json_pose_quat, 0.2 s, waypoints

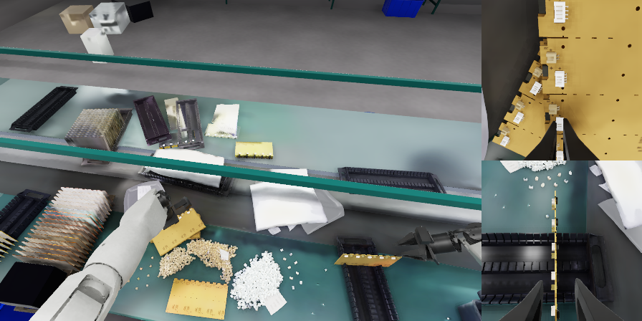R 449 -456 177, 8 75 -65, 100 -7 3, 28. L 616 360 42, 11 4 -99, -80 -58 -11, 6. Base. Camera 158 60 965, 66 0 -76, 0 -100 0
{"right": {"position": [0.449, -0.456, 0.177], "rotation": [0.273, -0.661, -0.623, -0.315], "gripper": 0.028}, "left": {"position": [0.616, 0.360, 0.042], "rotation": [0.043, -0.889, 0.455, -0.039], "gripper": 0.006}, "base": [0.000, 0.000, 0.000]}

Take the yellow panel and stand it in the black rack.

{"right": {"position": [0.445, -0.428, 0.178], "rotation": [0.276, -0.664, -0.617, -0.319], "gripper": 0.029}, "left": {"position": [0.614, 0.354, 0.045], "rotation": [0.043, -0.888, 0.457, -0.041], "gripper": 0.000}}
